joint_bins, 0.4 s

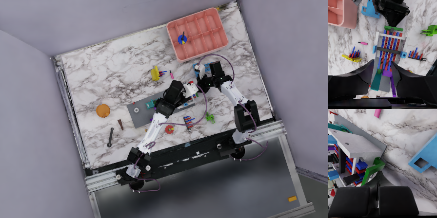R joints 2 112 66 -26 -45 -15, 355 -179 33, 19 72 -67, 47 -66 -58, 0. L joints -44 118 109 -47 13 27, 348 -62 157, 24 -54 -81, -96 -27 -10, 49. Camera 228 49 1462, 5 -1 -100, -29 -96 0

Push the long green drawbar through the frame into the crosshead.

130 127 127 128 128 128 0 128 128 128 128 128 128 144
